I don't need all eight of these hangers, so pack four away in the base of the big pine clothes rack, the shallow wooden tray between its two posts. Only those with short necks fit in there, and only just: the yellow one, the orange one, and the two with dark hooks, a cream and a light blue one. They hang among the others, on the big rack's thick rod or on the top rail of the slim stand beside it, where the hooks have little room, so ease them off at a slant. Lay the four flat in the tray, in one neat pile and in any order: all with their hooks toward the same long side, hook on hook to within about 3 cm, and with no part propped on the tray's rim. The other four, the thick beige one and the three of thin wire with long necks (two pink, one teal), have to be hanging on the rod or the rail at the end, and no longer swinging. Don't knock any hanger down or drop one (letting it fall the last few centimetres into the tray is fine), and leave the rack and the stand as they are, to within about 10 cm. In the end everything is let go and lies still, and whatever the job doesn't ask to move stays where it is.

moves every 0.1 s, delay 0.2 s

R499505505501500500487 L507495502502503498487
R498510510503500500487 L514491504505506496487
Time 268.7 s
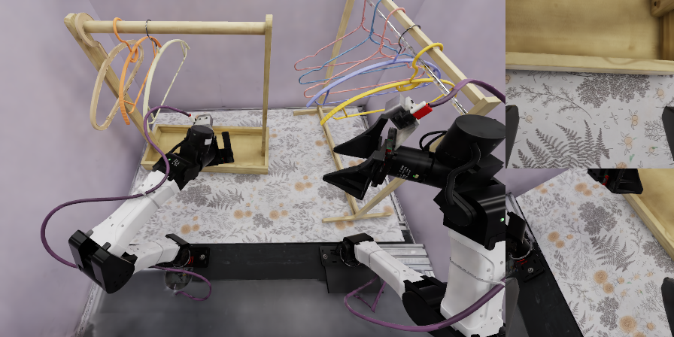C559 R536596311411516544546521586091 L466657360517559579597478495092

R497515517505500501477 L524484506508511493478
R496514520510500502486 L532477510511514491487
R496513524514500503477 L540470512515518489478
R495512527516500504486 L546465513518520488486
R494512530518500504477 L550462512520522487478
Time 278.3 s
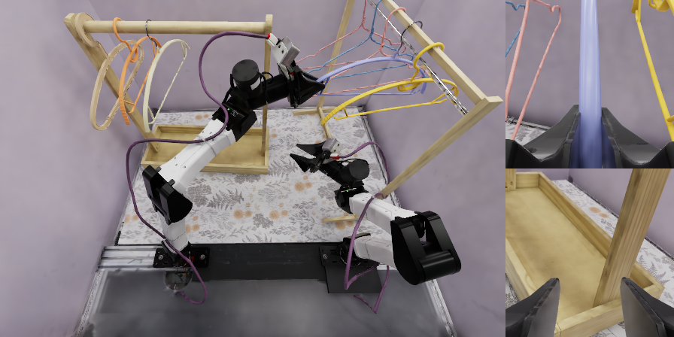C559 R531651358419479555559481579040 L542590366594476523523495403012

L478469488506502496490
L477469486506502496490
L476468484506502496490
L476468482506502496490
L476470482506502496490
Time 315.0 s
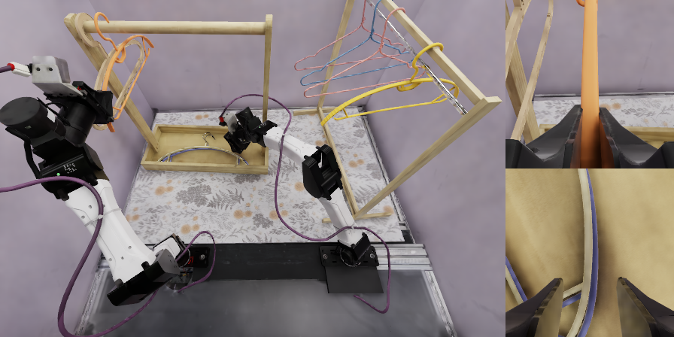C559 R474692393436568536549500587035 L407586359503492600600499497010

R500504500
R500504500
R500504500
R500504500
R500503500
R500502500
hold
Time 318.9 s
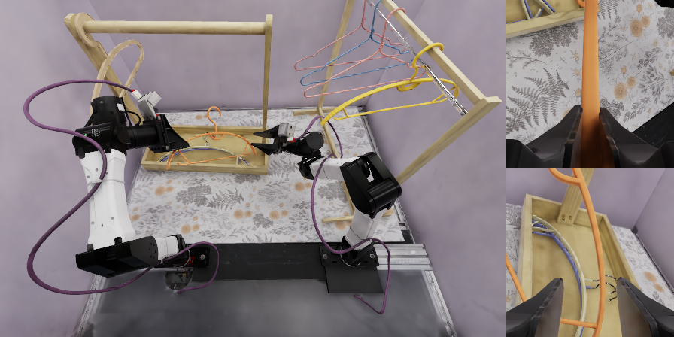C559 R495651371404477517524464590035 L446629350564552557576445465010

R501505499496500500500 L507496494499504497491
R500503500 L503499497
hold
hold
hold
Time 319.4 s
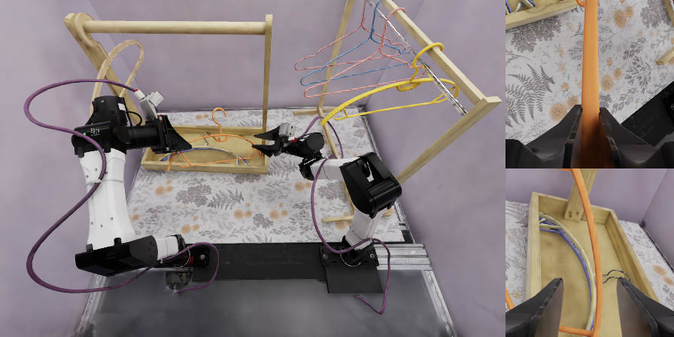C559 R496653370404478517524469592035 L449627348568550553572443461010

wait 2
R496506505501501499500
R491511510
R488514513502501499500
R486510514504501500500
R486498513507502501500
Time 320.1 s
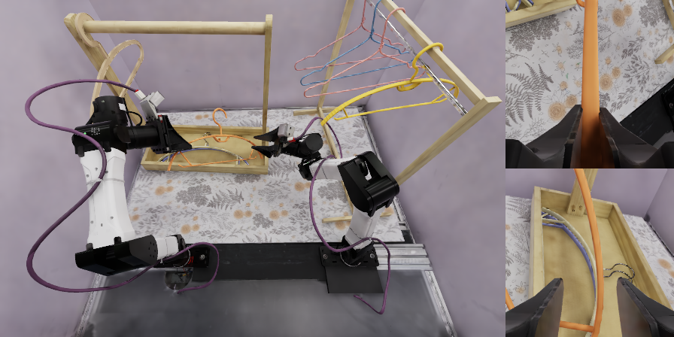C559 R496655371404480518523471593035 L449627348569550552572442461010

R486489510509501502500
R486486507509501503500
R487487505508500502500
R490488504507500502500
R492488503507500502500
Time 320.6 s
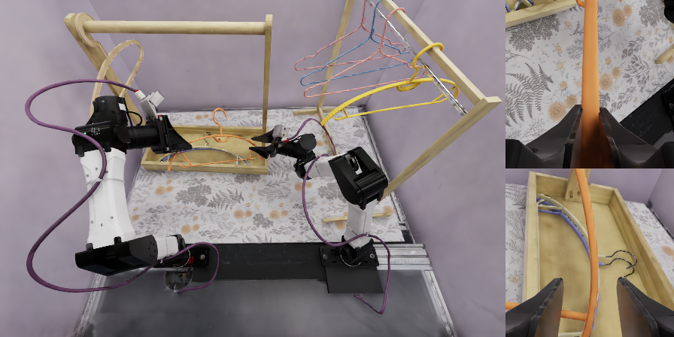C559 R493663375404482519524473593035 L449627348569550552572442461010

R493488502506501502493
R493488502506501502493
R493488502506501501489
R493488501506500501493
R494489501505500501490
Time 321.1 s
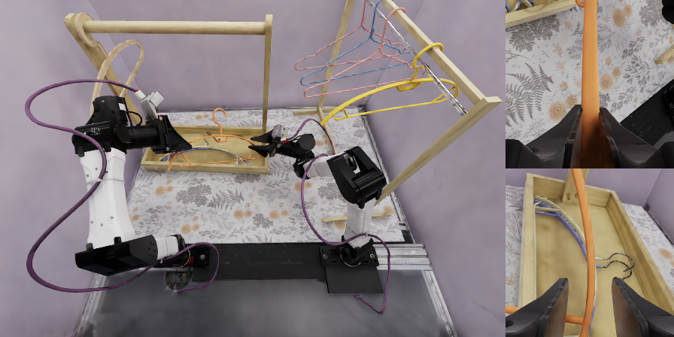C559 R492663376404481520524472593029 L449627348569550553572442461010

R496492501503500501494
R499496501501500500480
R500499501500500500483
R500500500500500500490
hold
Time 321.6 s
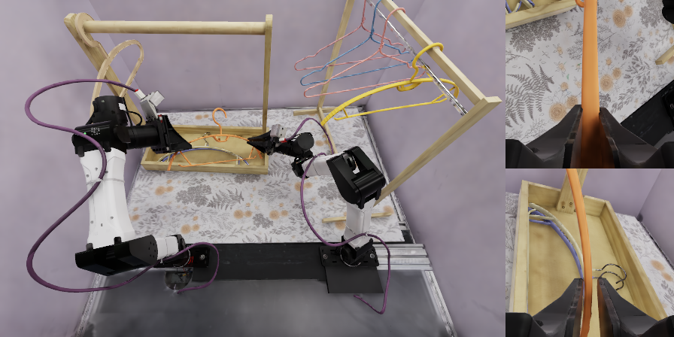C559 R490660376404479519525467591008 L449627348569550553572443461010

L500501499500500500523
L500500499500500500523
L497493504499500500530
L495486509499500500512
L492479515499500500507
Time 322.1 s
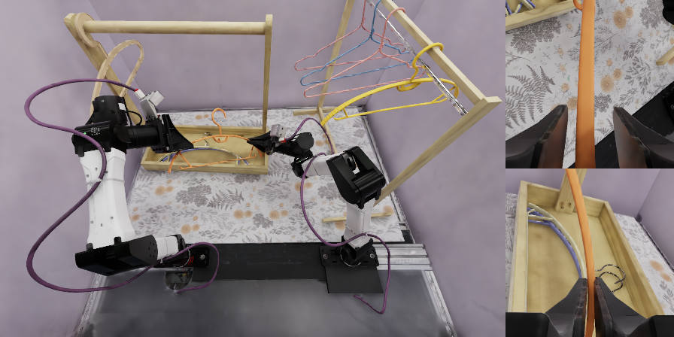C559 R490660376404479519525467591006 L449627348569550553572443461032

L490480516
R493505501496502497496 L507482513503504499500
R487510502493505495496 L526482510510508499500
R480514504490508492496 L546482505516512497500
R477512506489510491496 L557477506521514496500
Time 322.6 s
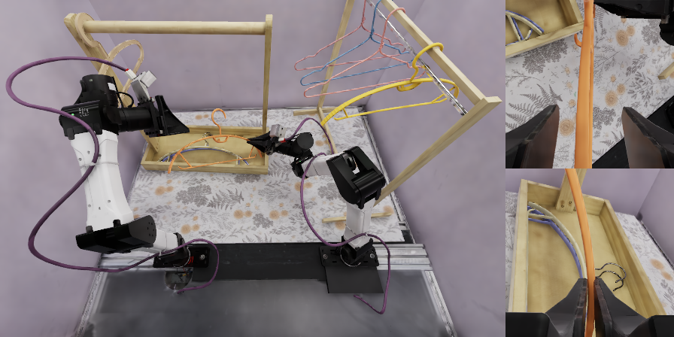C559 R490660376404480519525467591005 L447617355567548556573446459041

R478509510490512489496 L559475507523512494500
R480507512491513489496 L559474511524511493500
R482505513492513488496 L559476514524508492500
R483504513492513487496 L558477516524507490500
R485504514493512486496 L557478515524505488500
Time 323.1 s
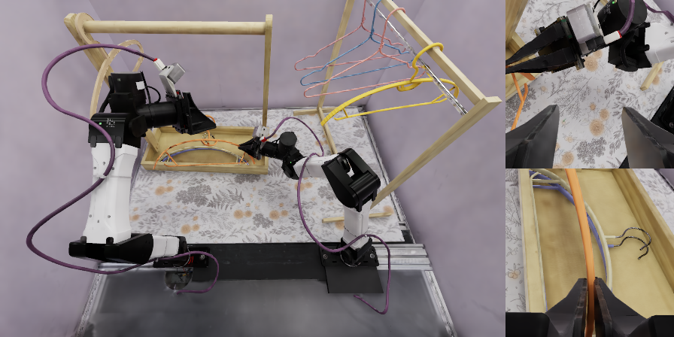C559 R480671378405498530529479593005 L471609354582530548557455431041

R486506514493512486496 L557475513524503486500
R489509515493511485496 L556473510524502484500
R490515515492510484496 L556471507524501483500
R491521516492509484496 L554471506523500481500
R492527517491508483496 L553473507522499479500
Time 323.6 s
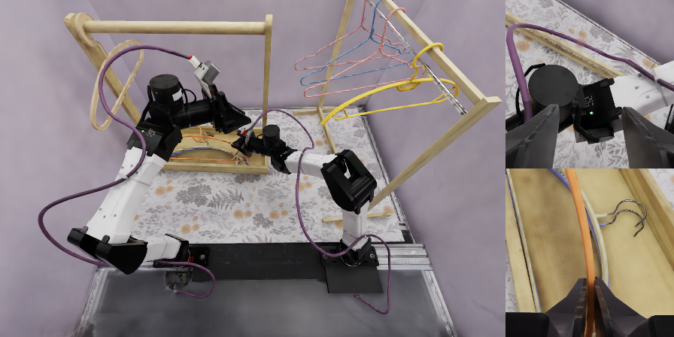C559 R474672382409514540537482591005 L493605354591511540541467415041

R494528516491507483496 L553478508520498478500
R494525516491507484496 L553483509517498477500
R496521516492506485496 L551484507516497475500
R496519515493506485496 L549481504516496474500
R498519514493505486496 L543481502515495473500
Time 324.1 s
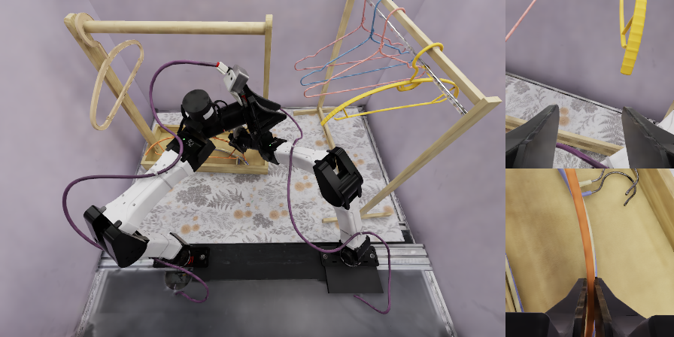C559 R469680390419536547544484588005 L518597350593479529526483405041

R499519512493504487496 L538481500513495473500
R500517509494503489496 L528485500510495475500
R500515508495502491496 L521487501508494477500
R500511506496501493496 L514488501506494480500
R499507505497500495496 L510488501505494482500
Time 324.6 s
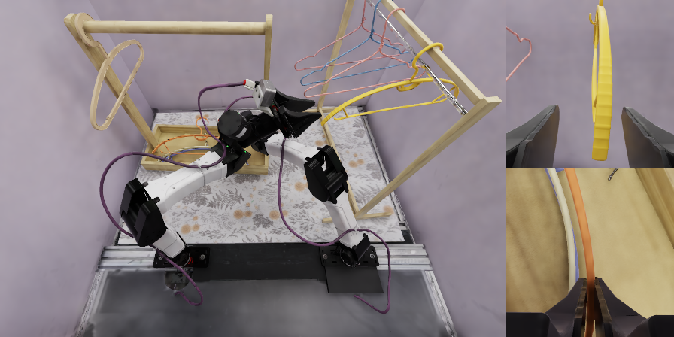C559 R469686397429552549548484586005 L537593348585451521520493402041

R499503503498500497496 L504489502503494487500
L499489504502494490500
R499497501 L496490505501495493500
R498496501 L496492506500495495500
R497494502 L498496507499495497500
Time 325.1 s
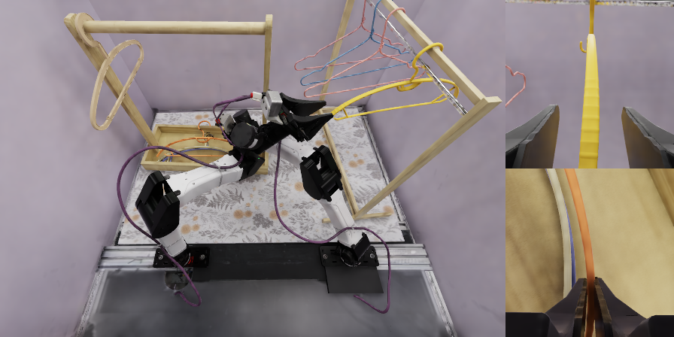C559 R469690398434558547548485587005 L542592346577439518520495402041

R497495502 L499499508498495498500
R497495502 L500501507498496499500
R498497501 L501501505499497499500
R498498501 L502502503
R498499501 L501502501
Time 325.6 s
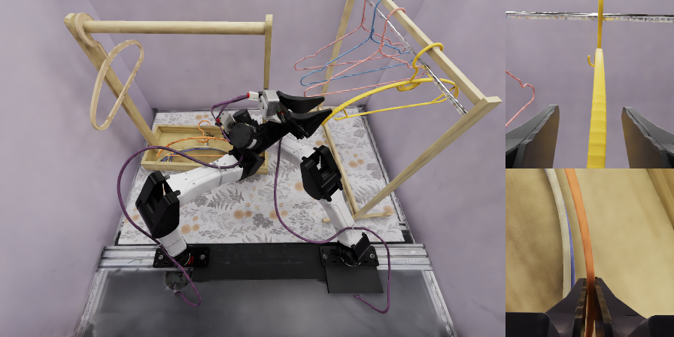C559 R469689398434558547548484587005 L540590347574436521523495403041

R498499501
R498499501
R498498500
R499497500
R499498500
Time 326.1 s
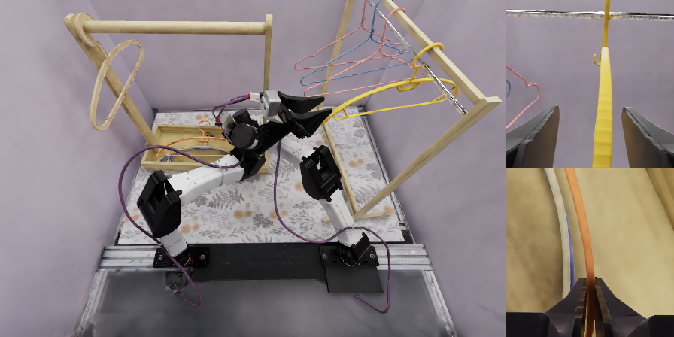C559 R469689398434558547548484587005 L541590348574436522524494403041

hold
hold
hold
hold
hold
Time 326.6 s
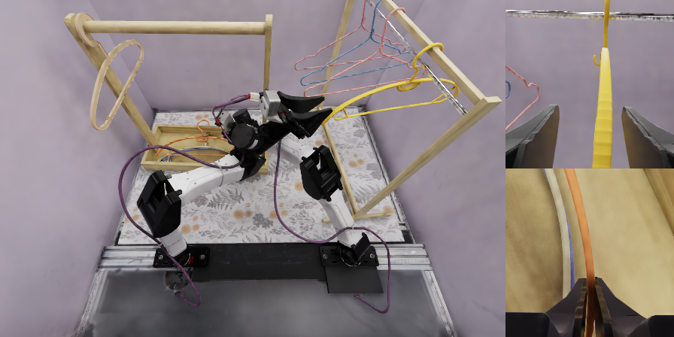C559 R468689398433557547547484587005 L541590348574436522524494403041

R501506500
R501511501501501501496
R502519501
R503528500499502500496
R504532498498503500496
R504531499497503500496
R504532497496503500496
R504531496495503500496
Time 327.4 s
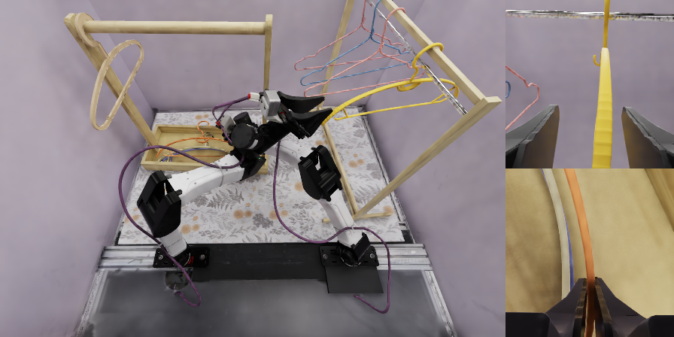C559 R468692399432555548548483586005 L541590348574436522524494403041

R505528495494504500496
R505525494494503500496
R504521494494503499496
R504520493494503499496
R504519493494503499496
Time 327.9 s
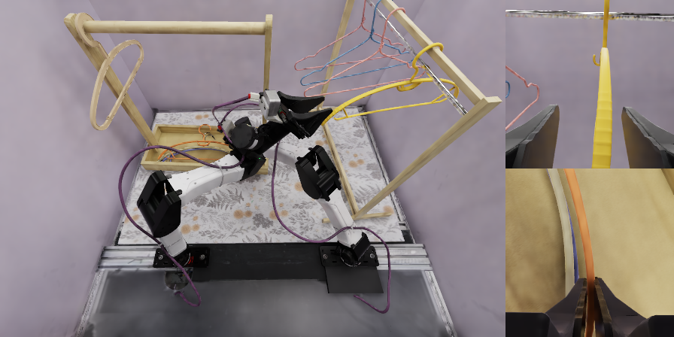C559 R468698399432555548549485586005 L541590348574436522524494403041

R504518493494502499496
R504518493495502499496
R504518493495502499496
R504518493495502499496
R504517494495502498496
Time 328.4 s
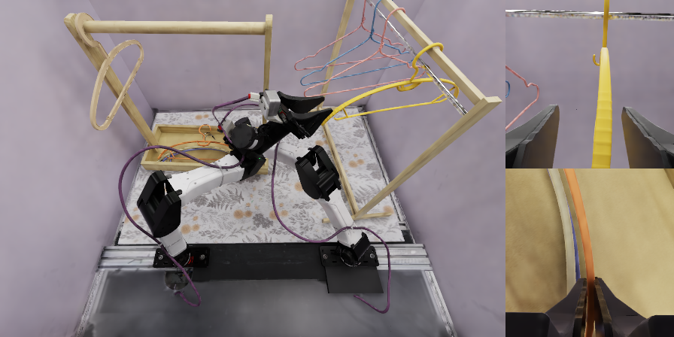C559 R468698399432555548549486586005 L541590348574436522524494403041

R504514495496502498496
R502510496497501499496
R502506497498501499520
R501502498499501499520
R500500499500500499518
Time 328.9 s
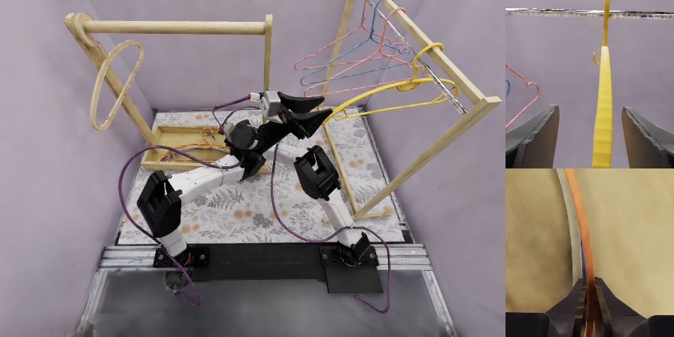C559 R469702397433557547550489586006 L541591348574436522524494403041

R500500500
R502488498
R504476497
R512461493500500499506
R518445489501500500506
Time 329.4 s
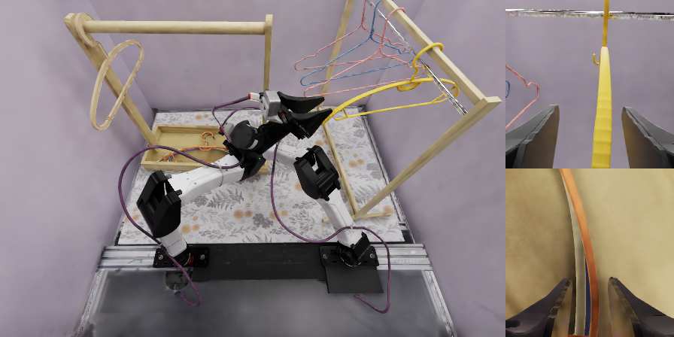C559 R469703397433558547551490586024 L541591348574436522524494403041

R523434480506501503510
R526431473510502506506
R532437470514502509508
R530441473516502513500
R534442475518502516500
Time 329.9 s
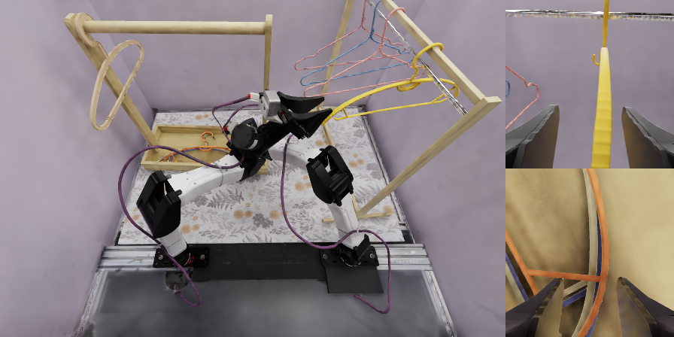C559 R476692388434559546551490586036 L541590348574436522524494403041

R537437478520502519500
R543431481523502522500
R546426482524502524500
R551426485525503526500
R552428484525502526500
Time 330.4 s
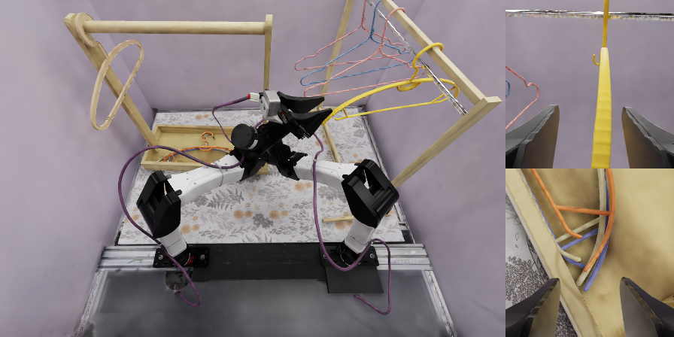C559 R489682374429545553553485584039 L541590348574436522524494403041

R552431481525502525500
R552432480525501525500
R553433478525502524500
R553434477525502524500
R550438476523502522500
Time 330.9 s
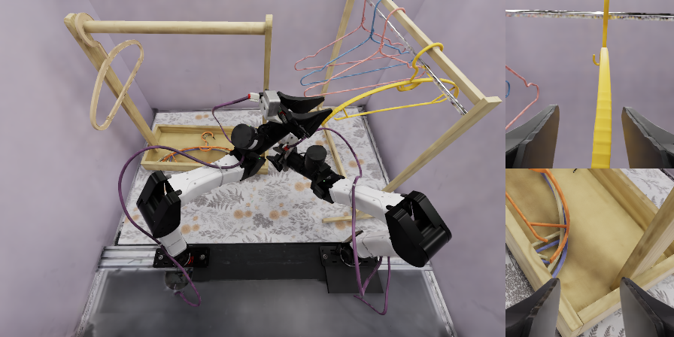C559 R511664365425512565562480576039 L541590348574436522524494403041

R547442477521502520500
R540451479517502517500
R535458481514501514500
R528468484511501511500
R524474486509501509500
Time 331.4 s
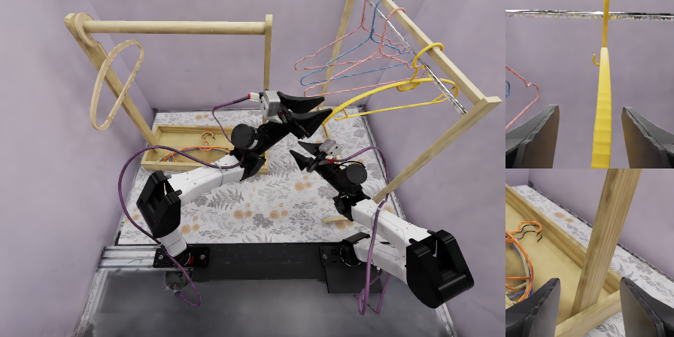C559 R532644357431474567572478566039 L541590348574436522524494403041

R515484490506501506500
R509490494504500503500
R505495497
R504499499
R504500500
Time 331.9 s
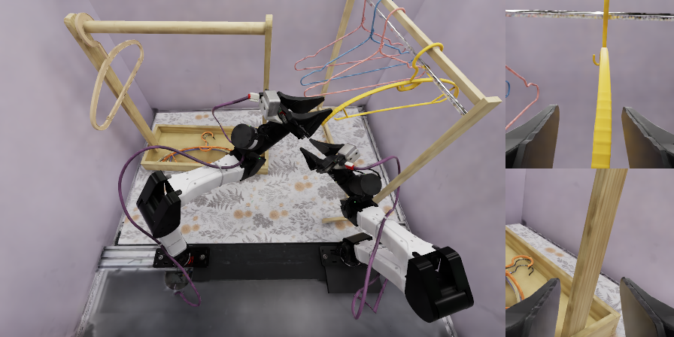C559 R538636353434462564574479564039 L541590348574436522524494403041

R504501501
R504501501
R503500500
hold
hold
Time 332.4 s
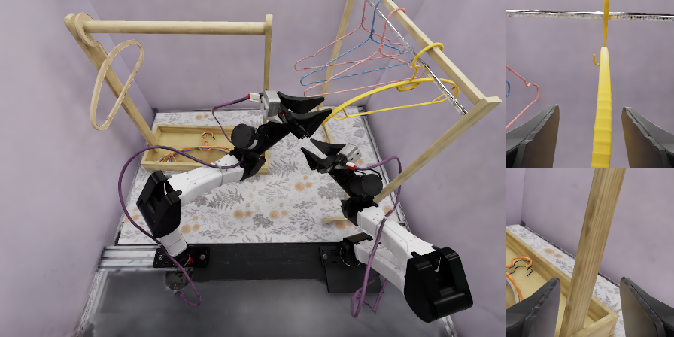C559 R539636353434461564574478563039 L541590348574436522524494403041

hold
hold
R500502501
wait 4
L508503499502501500500
L515507498504502501500
L522511499505503501500
L530515501505502501500
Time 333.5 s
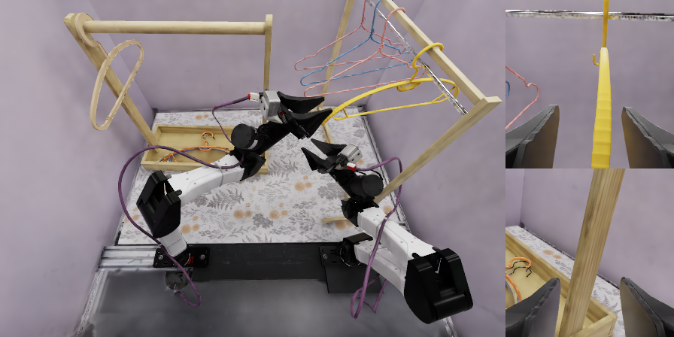C559 R539635353434461564574478563039 L541590348574436522524495403041

L531515503505501501500
L526511503504500500500
L519504502504500499500
L514499502504499498500
L512498502504499498500
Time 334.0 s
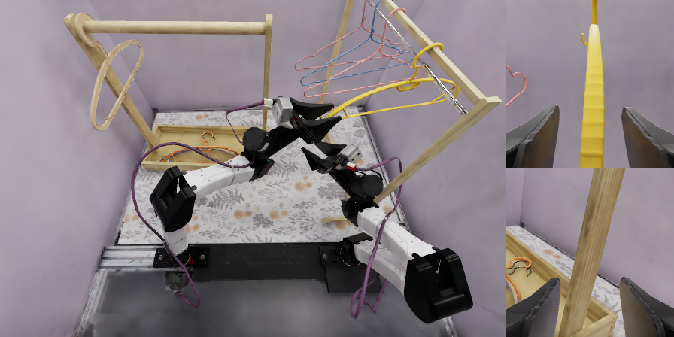C559 R539636353434461564574478563039 L548597348576438518521497402041

L512500502504499499500
L510501502503499499495
L509500502503499499495
L508500502502499499491
L507500502502499499494
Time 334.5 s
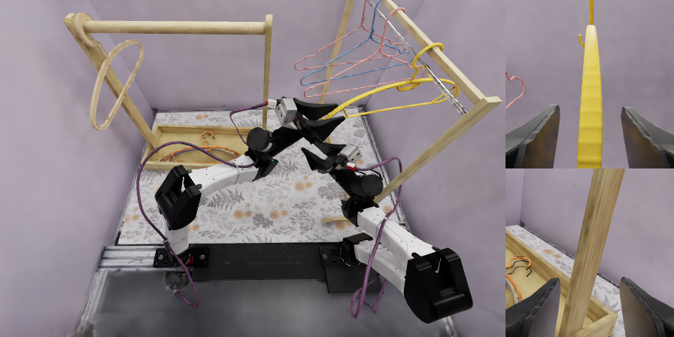C559 R539636353434461564574478563039 L551597348575436517520498402039

L507500502502499500491
L507500502502499500494
L507501502502499500490
L505502501501499500494
L502501501500500500475
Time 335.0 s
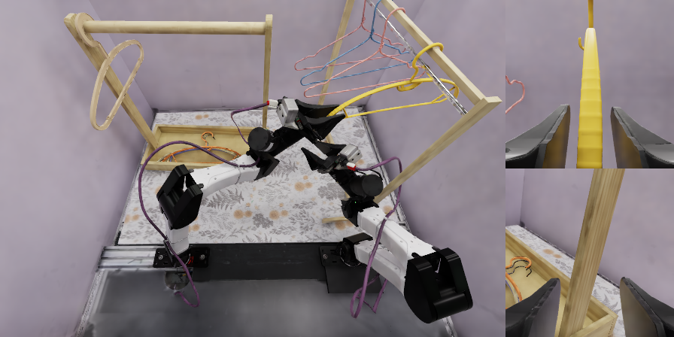C559 R539636353434461564574478563039 L552596348575436516521500402028

L500499501500500500479
L498497501500500499487
L498498501500500499490
L498498501500500500490
L498498500500500500490
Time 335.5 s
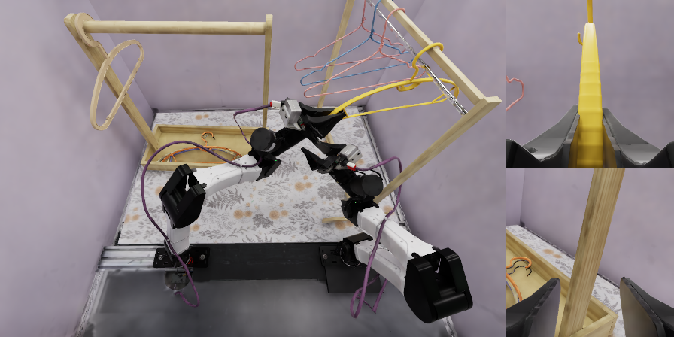C559 R539636353434461564574478563039 L553597348575436516521500402012

L499498500
L499498500
L499498500
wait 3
L499497499
L498496499499500502490
L497494499
L496493498499500504490
L494491497499500505490
L493490497499500506490
L493489497499500506490
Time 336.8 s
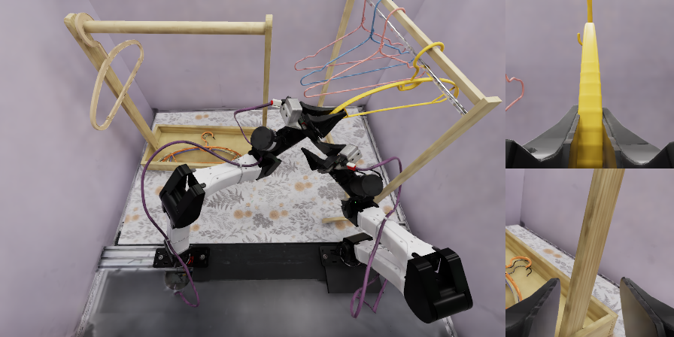C559 R539636353434461564574478563039 L553597348576437516521500402012

L492489498499500506490
L492489499500500506490
L491489499500499506490
L491489499500499506490
L491489499500499505490
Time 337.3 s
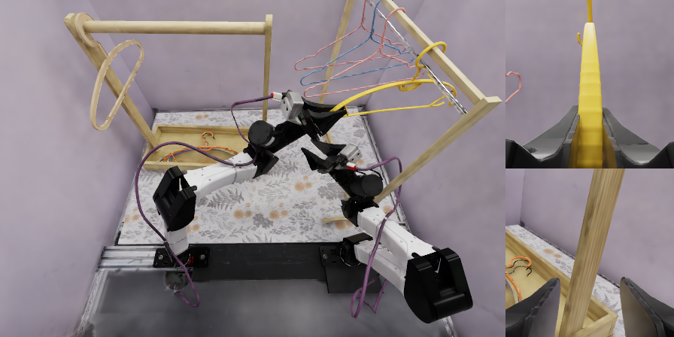C559 R539636353434461564574478563039 L553594347579441517520499402012

L491490499500499505490
L491489499500499505490
L491489499500499505490
L490488499500499505490
L490488499500499505490
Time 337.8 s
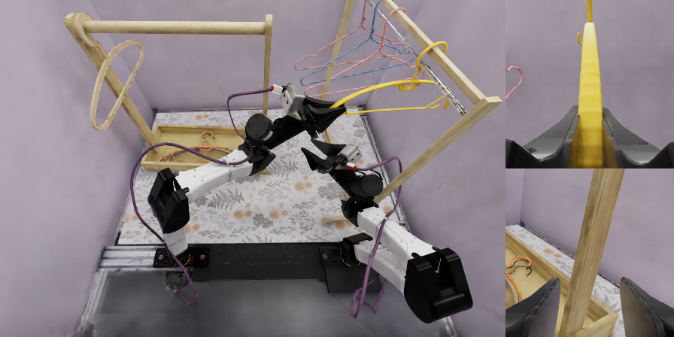C559 R539636353434461564574478563039 L552592347582446518520499402012

L490488499500499505490
L490488498500499505490
L491488498500499505490
L491488498500499504490
L491488498500499504490
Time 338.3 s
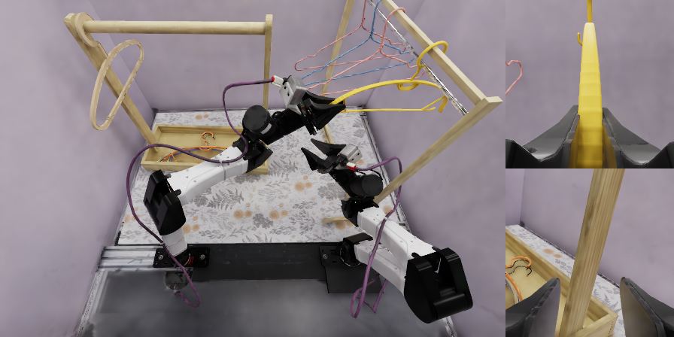C559 R539636353434461564574478563039 L551589347585451518520499402012

L490488498501499504490
L490488498501499504490
L490487499501499504490
L489487499501499504490
L489487498501499504490
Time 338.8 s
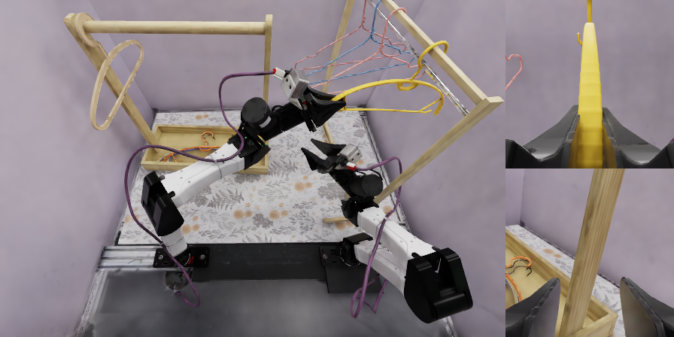C559 R539636353434461564574478563039 L550587347588456519520498402012

L489487498501499503490
L489487497501499503490
L489486498501499503490
L489486498501499503490
L489486498501499503490
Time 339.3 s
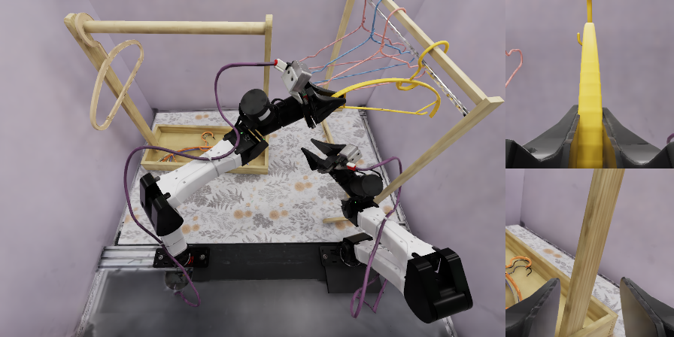C559 R539636353434461564574478563039 L549585347590460519520498402012

L489486498
L489485499501499502490
L489485499501499502490
L489485500502499502490
L491487500502498502490
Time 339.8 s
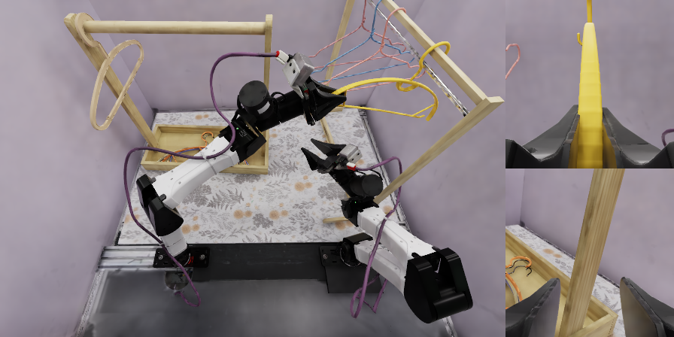C559 R539636353434461564574478563039 L549582346592465519519498402012

L492490501501498502490
L494491502
L495492503501499502490
L496492504
L498493505
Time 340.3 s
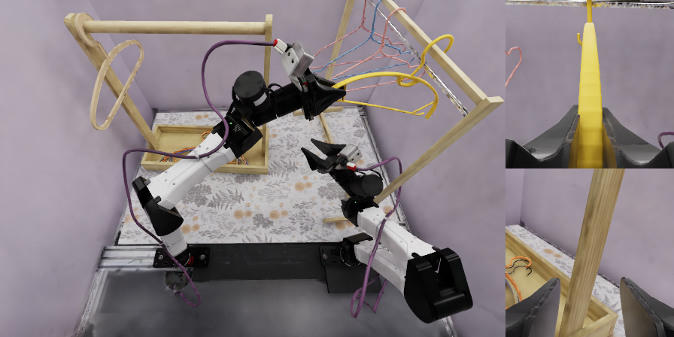C559 R539636353434461564574478563039 L547578345592467519520499402012

L501498507
L503502508
L503503509
L502502508
L501499507
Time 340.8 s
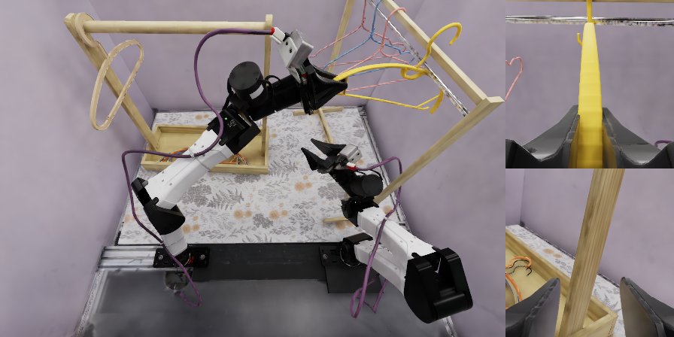C559 R539636353434461564574478563039 L545572344592466518519500402012

L500498507
L499497507
L498496506
L494494505
L490492504
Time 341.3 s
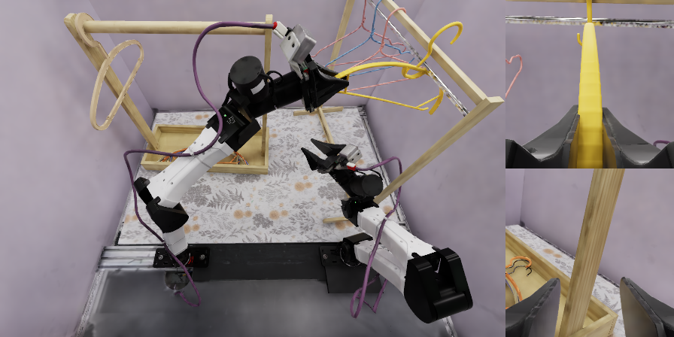C559 R539636353434461564574478563039 L546571344593468518519499402012

L487491504
L485490502
L480489499
L476487496
L473485493
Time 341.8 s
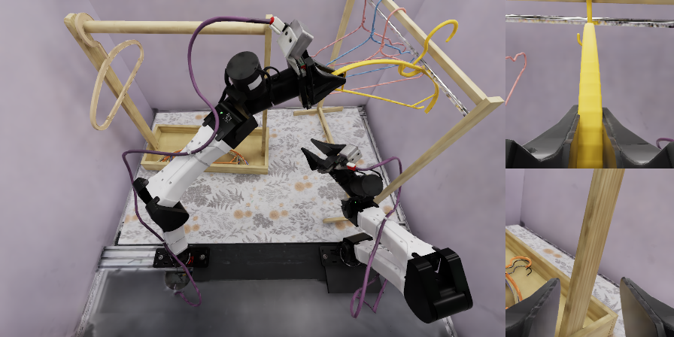C559 R539636353434461564574478563039 L544571346593469520520499402012

L472487491
L476492492
L482498495
L489501499
L493502501
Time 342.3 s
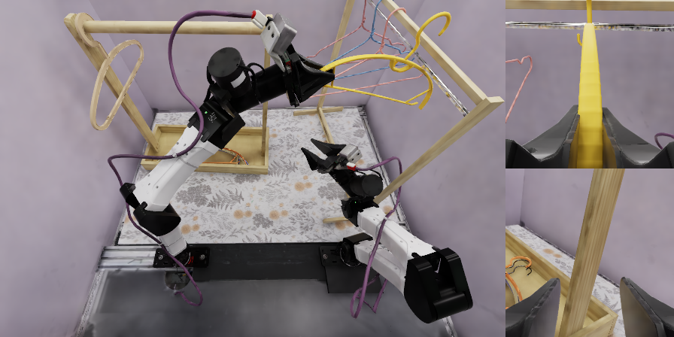C559 R539636353434461564574478563039 L536566343593468519520501402012

L495501501
L495499501
L495499501
L495499501
L495498500
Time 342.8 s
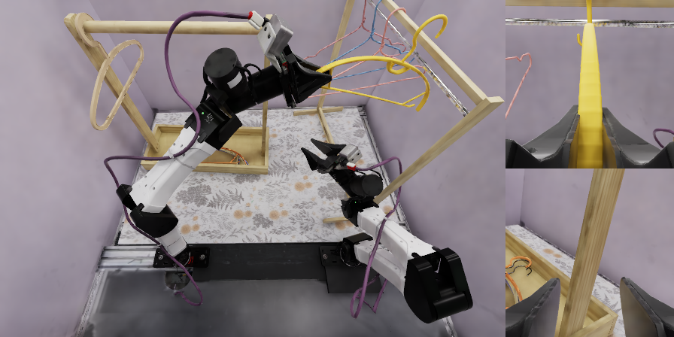C559 R539636353434461564574478563039 L535567343593469519520500402012

L495496499
L496494497
L497495498
L499498499
L501502501
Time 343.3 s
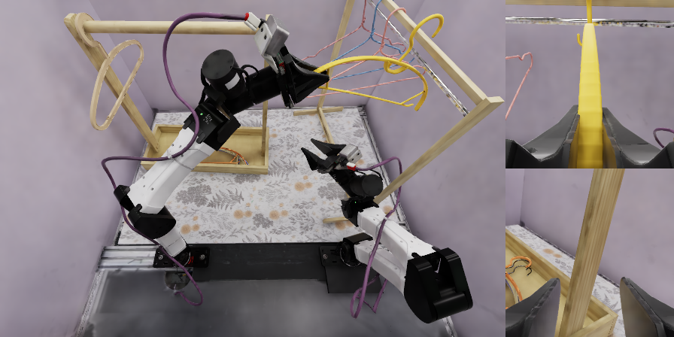C559 R539636353434461564574478563039 L534567344593468519520500402012

L502504502
L502504502
L502504502
L502503502
L502504502
L502503502
L502503502
L502503502
L502503502
L502503502
L502503501
L502503501
L502502501
L502502501
L501501501
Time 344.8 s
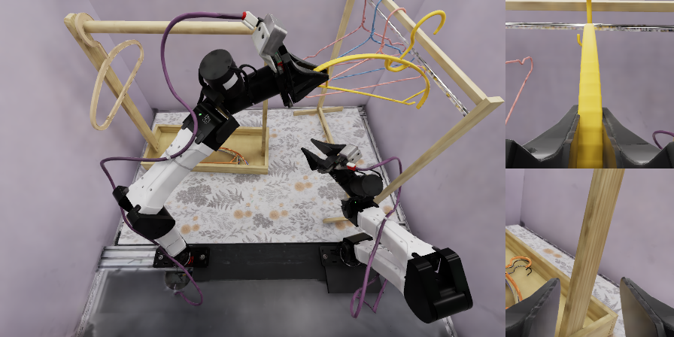C559 R539636353434461564574478563039 L534566343592467519520500402012

hold
hold
hold
hold
hold
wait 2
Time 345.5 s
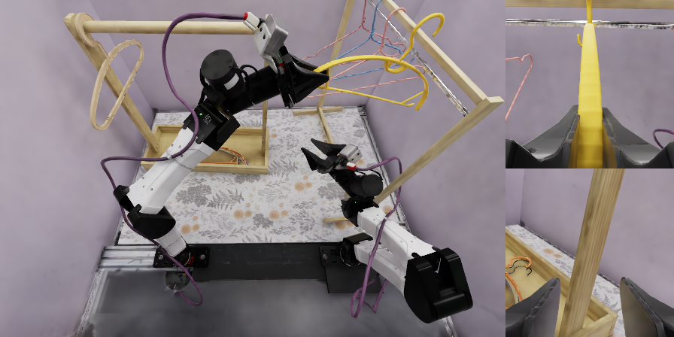C559 R539636353434461564574478563039 L534567343593468519520500402012

hold
R504500495501501501500 L488503502497499502490
R508500491502502501500 L477507505495498505490
R513500484504503502500 L462514507491496508490
R517497480507504503500 L450519504488496510490
R518497477508505503500 L441525499484496512490
R518496477509505503500 L436528496482497513490
R514491482509504503500 L437536497479496514490
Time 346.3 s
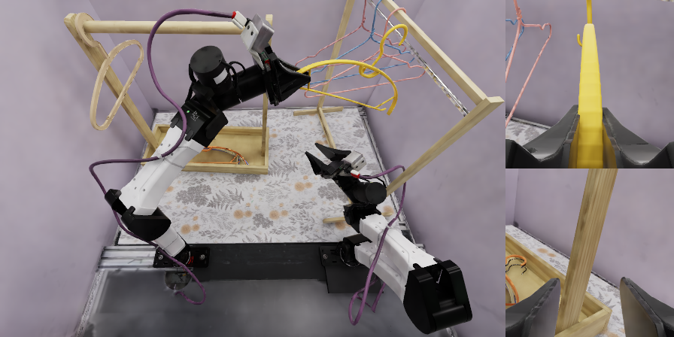C559 R542637349436459565576477561039 L527572350593476527526494404012

R511489488508504503500 L440545499476496515490
R503488500504501501500 L447550499475497514490
R497491509500500500500 L452551497474497513490
R491491517497499499500 L460546494477498510490
R486488522497497498500 L466538491480499507490
